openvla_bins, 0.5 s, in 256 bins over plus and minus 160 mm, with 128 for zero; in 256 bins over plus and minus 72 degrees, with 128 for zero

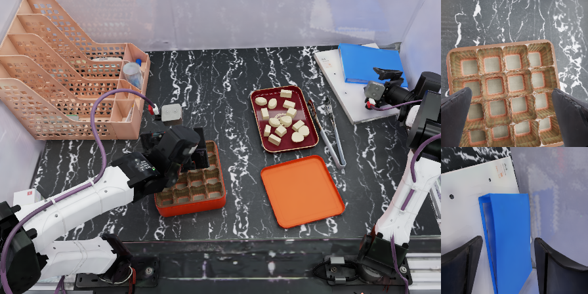R 462 -207 1122, -62 -53 58, 22 -82 -53, 60. L -97 15 921, 6 -39 92, 99 -11 -10, 92. Camera 929, -3 -53 -85

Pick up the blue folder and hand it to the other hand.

127 131 144 127 127 128 165 128 128 128 128 128 128 255
